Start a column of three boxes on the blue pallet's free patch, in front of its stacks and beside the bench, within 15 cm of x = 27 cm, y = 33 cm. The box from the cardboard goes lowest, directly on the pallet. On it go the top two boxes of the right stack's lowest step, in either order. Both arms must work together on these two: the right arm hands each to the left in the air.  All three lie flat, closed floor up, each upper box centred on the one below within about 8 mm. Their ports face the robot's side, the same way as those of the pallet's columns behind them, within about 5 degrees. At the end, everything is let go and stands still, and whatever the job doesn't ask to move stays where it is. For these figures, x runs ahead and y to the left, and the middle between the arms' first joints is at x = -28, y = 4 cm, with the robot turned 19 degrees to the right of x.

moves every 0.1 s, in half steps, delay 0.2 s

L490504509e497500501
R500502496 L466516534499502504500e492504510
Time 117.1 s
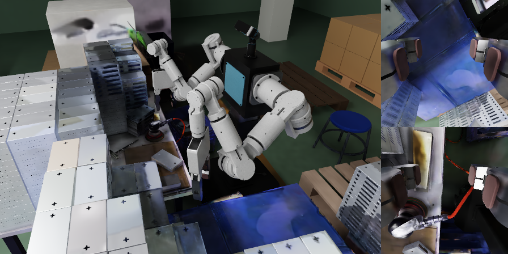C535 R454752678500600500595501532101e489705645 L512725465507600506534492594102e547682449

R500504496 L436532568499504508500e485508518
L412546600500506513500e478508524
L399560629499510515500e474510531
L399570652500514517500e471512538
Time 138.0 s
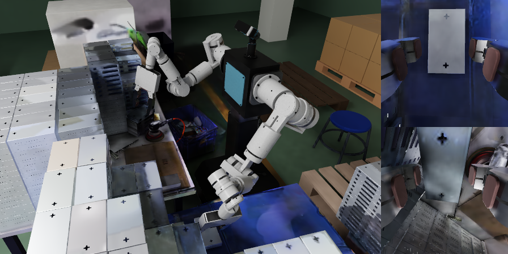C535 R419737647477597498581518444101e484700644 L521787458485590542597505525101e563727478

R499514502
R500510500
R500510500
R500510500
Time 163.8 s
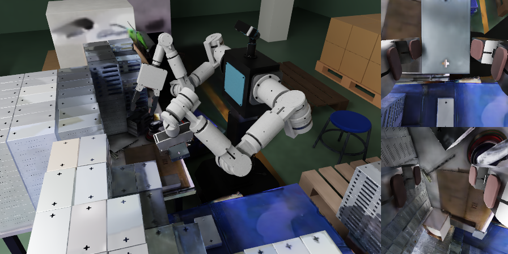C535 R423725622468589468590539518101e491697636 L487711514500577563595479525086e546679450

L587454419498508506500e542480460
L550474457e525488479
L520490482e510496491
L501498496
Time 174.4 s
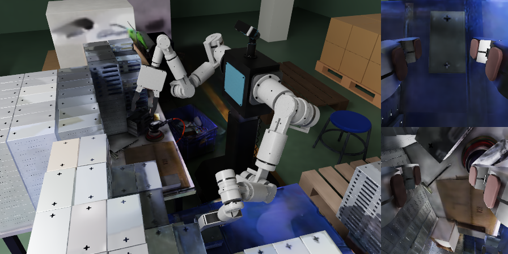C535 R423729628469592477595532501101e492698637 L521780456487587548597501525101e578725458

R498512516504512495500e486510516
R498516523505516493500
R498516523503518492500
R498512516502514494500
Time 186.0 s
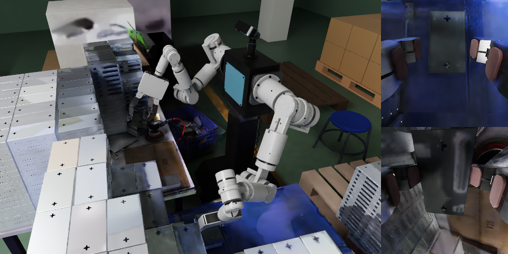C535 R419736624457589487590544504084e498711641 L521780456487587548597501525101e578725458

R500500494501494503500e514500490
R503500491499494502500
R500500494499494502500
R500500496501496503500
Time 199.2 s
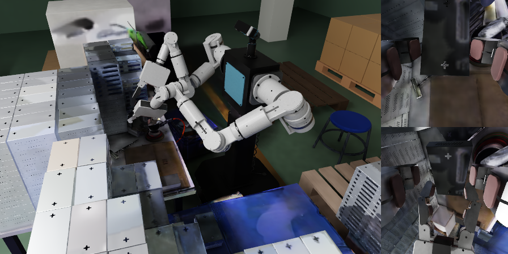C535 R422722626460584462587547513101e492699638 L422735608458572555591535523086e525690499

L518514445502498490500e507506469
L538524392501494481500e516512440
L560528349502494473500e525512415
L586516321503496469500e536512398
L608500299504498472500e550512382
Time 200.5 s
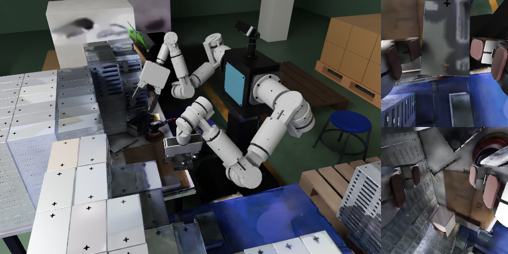C535 R422722626460584462587547513101e492699638 L493726511495582557599497512086e556690444

L558486447493506502500e532490476
L520496480e512494492
L503500497
hold
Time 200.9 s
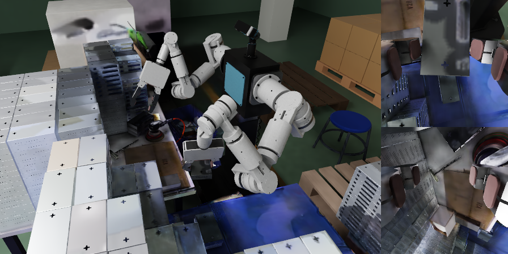C535 R422722626460584462587547513101e492699638 L511722494498586551600499506086e566687436

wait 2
L494510493e501510503
L477536475502496505500e508536512
L466574449503492510500e521570523
L470610425501486509500e532594533
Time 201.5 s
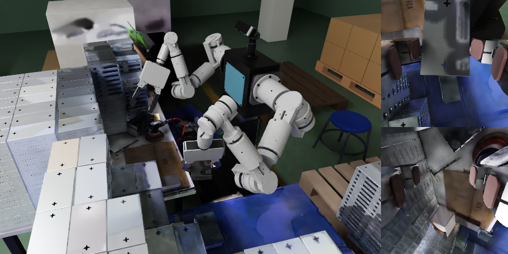C535 R422722626460584462587547513101e492699638 L510724493496586551600501506086e567690437

L492640407500484506500e545608545
L527664399497482501500e558610551
L561668405496480494500e565600554
L585654421495484490500e562582551
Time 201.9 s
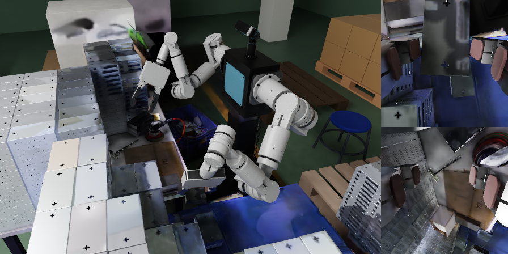C535 R422722626460584462587547513101e492699638 L505748474485585550598508516086e575708444

L590626442496488488500e554562544
L562576470499492491500e535536528
L527530491e513514511
L505506498
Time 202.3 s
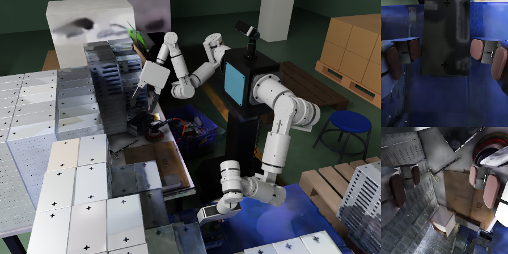C535 R422722626460584462587547513101e492699638 L522778458487588545597501526086e586724453

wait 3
L500500500
L498502499
L496504499
L497504501
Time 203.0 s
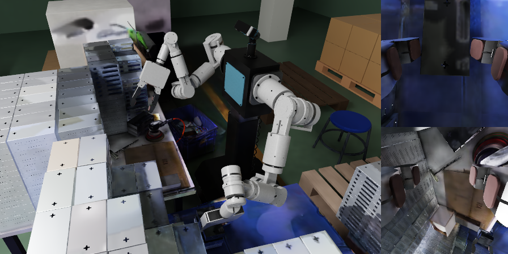C535 R422722626460584462587547513101e492699638 L524781458487588545596500527086e588726454

L497504501
L496504499
L496504499
Le490504509
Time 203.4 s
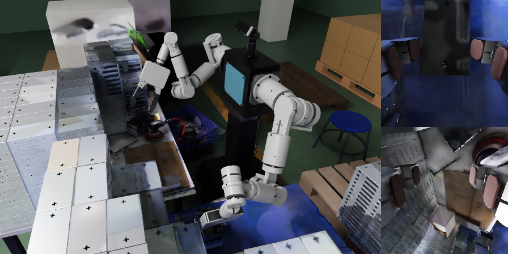C535 R422722626460584462587547513101e492699638 L523781457486588545596501527086e588726455

L500504500e490504511
L497504501
L498504499
L500506500
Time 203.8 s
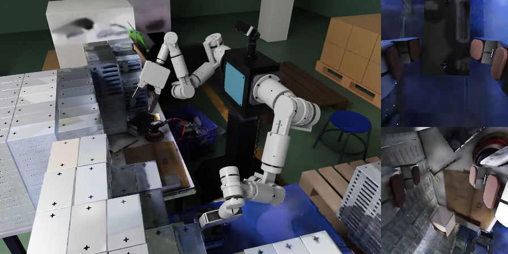C535 R422722626460584462587547513101e492699638 L522782457487588545596501527086e587726456

L500506500
L500504500
L500502500
L500504500
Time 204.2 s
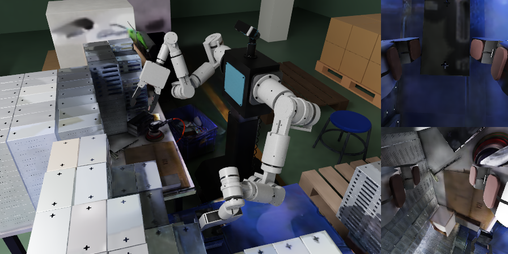C535 R422722626460584462587547513101e492699638 L522782457486588545596501527086e586726456

L500506500e492504510
Le490504511
L497502501
L497504501
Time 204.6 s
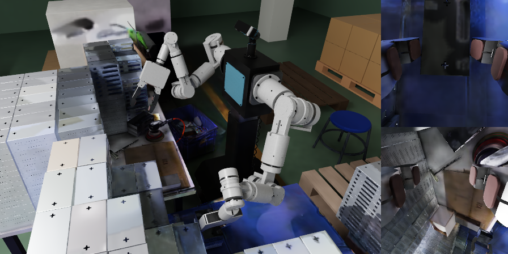C535 R422722626460584462587547513101e492699638 L522784457487588545596501527086e586727457

hold
L500500500
hold
hold
hold
L498498499
L498496499
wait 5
L500502500
L501502498500500500526
L501500498500500500526
L500500500500500500511
hold
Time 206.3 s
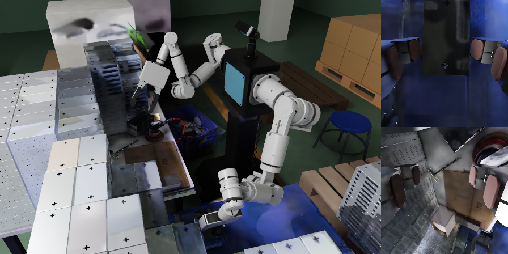C535 R422722626460584462587547513101e492699638 L522784457487588545596501527095e585727457

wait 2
L500492500
L500486500
L500476500502500501500
L500468500506500502500
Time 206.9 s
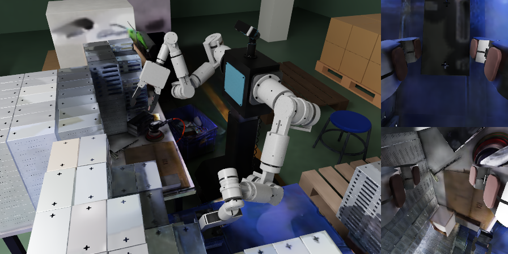C535 R422722626460584462587547513101e492699638 L522783457487588545596501527102e585727457

L498458499509500503500
L499448497511500504500e473476486
L497444497512500502500e473474486
L494442500511498504500
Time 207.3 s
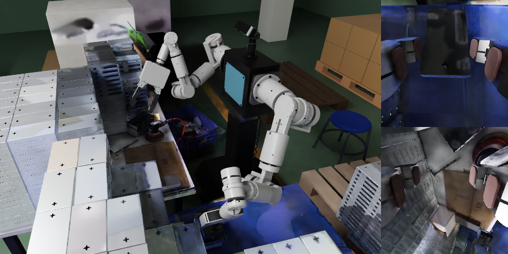C535 R422722626460584462587547513101e492699638 L522775457486586550596501526102e582724455

L499466497506498502500
L499492497
hold
hold
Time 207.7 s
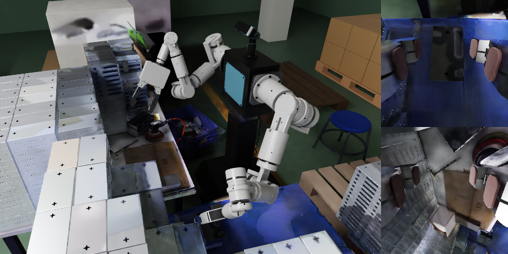C535 R422722626460584462587547513101e492699638 L522766457483582555596501527101e579719452

hold
L503504491498500499492
L508510479494500498492
L508512477492502497500
L506508485494502498500
L506508483494500498481
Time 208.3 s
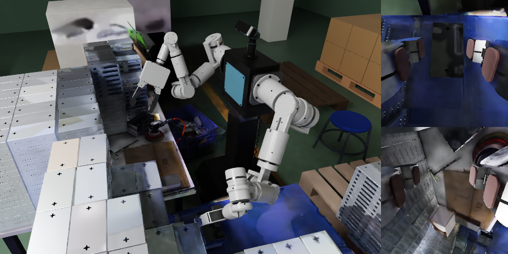C535 R422722626460584462587547513101e492699638 L522767455484583553596501527091e579719451

L508512477492500499482
L509512476492500499500
L508512477492500497500
L508512477492500497500
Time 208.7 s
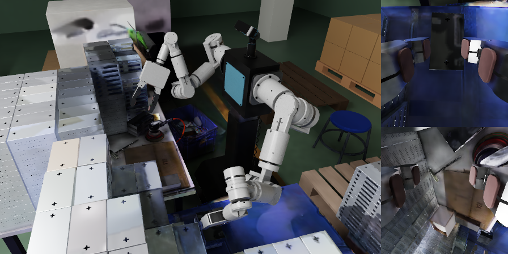C535 R422722626460584462587547513101e492699638 L524769451485586549596501527071e581719450

L509512476492500497500
L510510480494500498500
L509512482494502498485
L508514479492502497485
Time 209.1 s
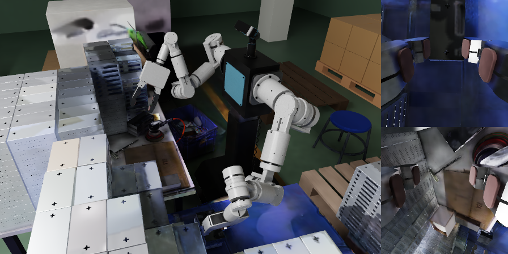C535 R422722626460584462587547513101e492699638 L526772446487589544596501527072e583718449

L508514479492500497500
L508514479492500497500
L508514479492500499500
L506512483494500500500
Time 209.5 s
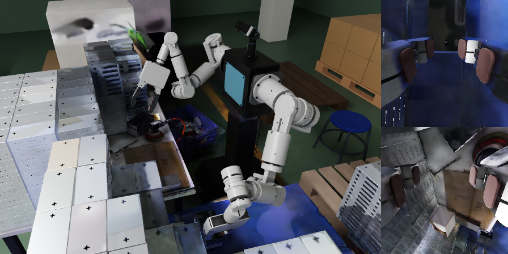C535 R422722626460584462587547513101e492699638 L527775441489591539596500527056e584718448

L507510488494500498500
L505510491496502499496
L503514492496502499500
L503514492
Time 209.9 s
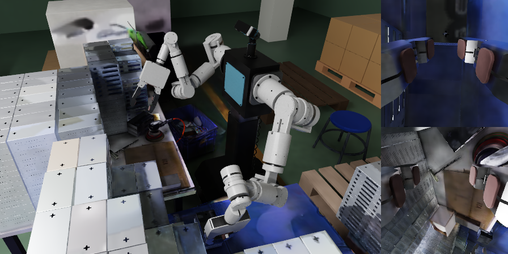C535 R422722626460584462587547513101e492699638 L528777438490593535596501526052e586719448

L504512495496500499500
L504512495
L501510496498500499500
L502508494
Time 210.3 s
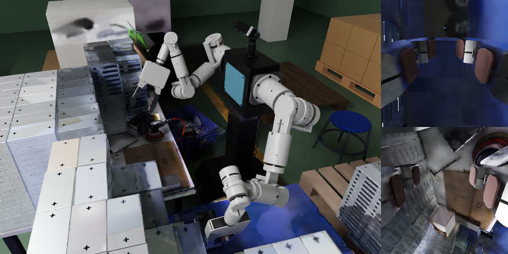C535 R422722626460584462587547513101e492699638 L529780436491594533597501526050e587720448

L501506496498500499500
L501506498e495506509
L500508500498500499500
L497508501
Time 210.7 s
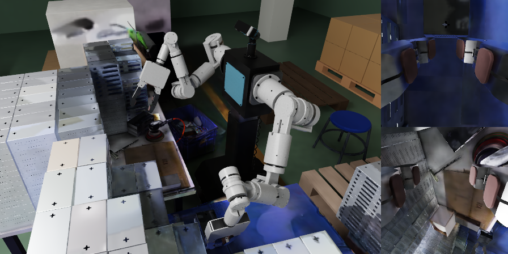C535 R422722626460584462587547513101e492699638 L529781435491595531597501526051e588720448

L502508501
L502506501498500499500
L500504500
L500504500
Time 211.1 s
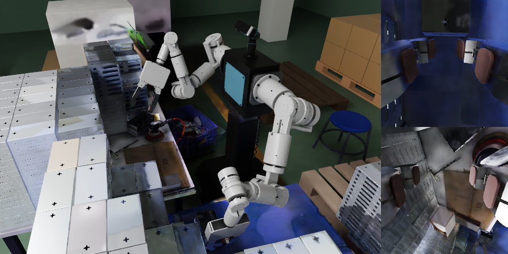C535 R422722626460584462587547513101e492699638 L530783435491595530596500526051e588721449

L500506500
L500506500
L500504500498500499500
L500504500e490506509
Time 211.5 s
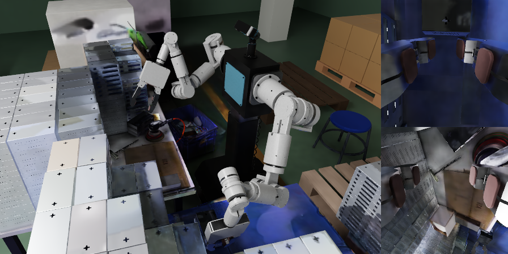C535 R422722626460584462587547513101e492699638 L530784435491595529596501527051e588722450

L500506500e490506509
L497504501
L501504498
L503504499
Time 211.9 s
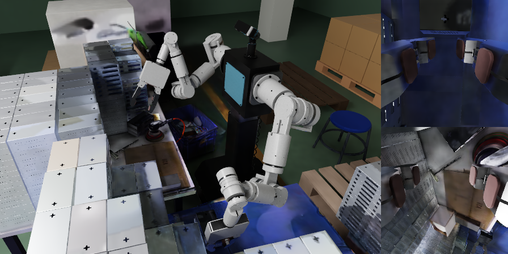C535 R422722626460584462587547513101e492699638 L530785435492596528597500526051e587723451

L500504500498500499500
hold
hold
hold
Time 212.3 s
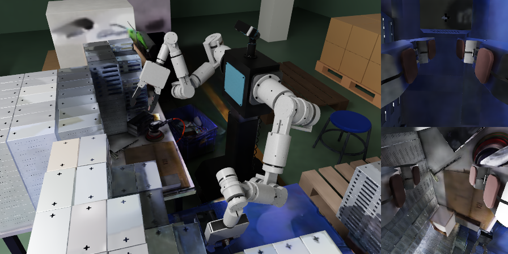C535 R422722626460584462587547513101e492699638 L530786434492596528596500526051e587723452

hold
L499502504
L499504508
L499506508
L498504506
L498502506
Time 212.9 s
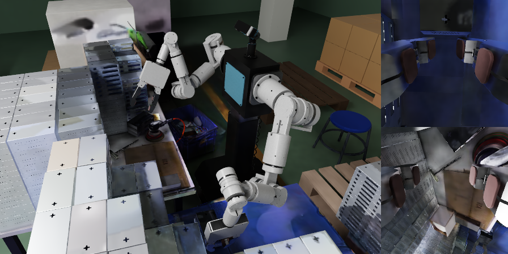C535 R422722626460584462587547513101e492699638 L530786435492596528596500526051e587724452

L498500506
L500500506
L499502504
L499502504e487504512
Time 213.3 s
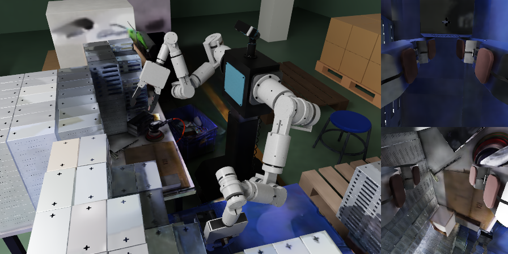C535 R422722626460584462587547513101e492699638 L529787437492596528596501526051e587724453

L498500506e484506513
L495500507
L499500504
L499500504
